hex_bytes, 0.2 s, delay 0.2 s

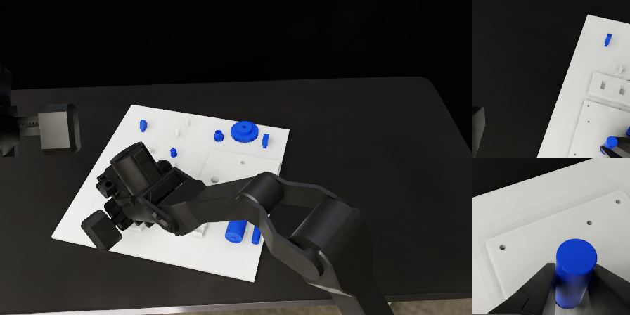R -224 674 512, -61 61 51, 64 0 77, 14. L -299 430 455, -7 63 77, 100 2 8, 86. Camera 716, -1 73 68, 100 1 0

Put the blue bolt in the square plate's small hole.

7F57F680B7FF7FF801E6F800800800800800800000
